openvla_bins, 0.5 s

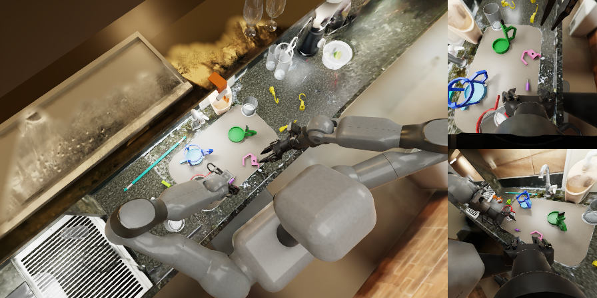R 172 38 1151, -61 38 69, 22 -76 61, 48. L 28 158 1228, 22 1 98, 77 61 -18, 89. Camera 1272, 0 -29 -96

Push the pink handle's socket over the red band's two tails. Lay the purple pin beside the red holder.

134 136 145 157 118 84 136 128 128 128 128 128 128 255
